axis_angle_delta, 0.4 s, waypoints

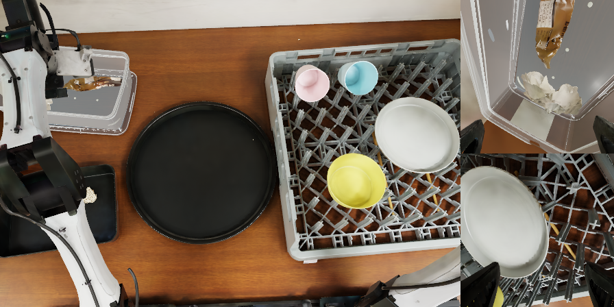R 306 -484 187, 24 28 -93, -53 -76 -37, 73. L 543 433 142, 36 29 -89, -91 -12 -40, 93. Camera 32 28 894, 36 -1 -93, -4 -100 -1

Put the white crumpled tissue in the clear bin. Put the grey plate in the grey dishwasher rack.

right position: -0.1 -0.2 2.3; rotation: -0.61 -0.78 0.15 4.2; gripper: 9.3
left position: -1.2 -0.6 3.0; rotation: 0.32 -0.95 0.00 1.7; gripper: 9.3
